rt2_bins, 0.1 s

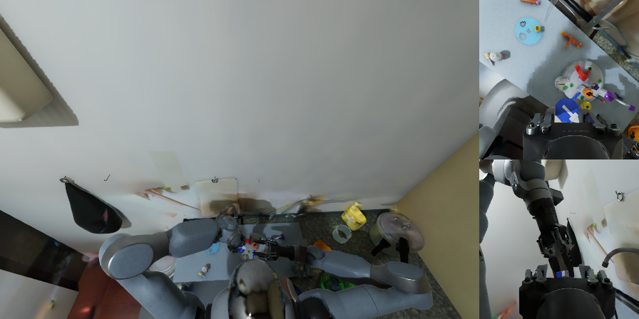R 283 -49 344, 18 98 4, 95 -17 -26, 59. L 294 21 308, 7 -20 -98, 59 -79 20, 42. Camera -41 38 1313, 70 -3 -72, -5 -100 -1

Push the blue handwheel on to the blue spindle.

0 128 128 128 128 128 128 109 128 126 131 129 124 114 188
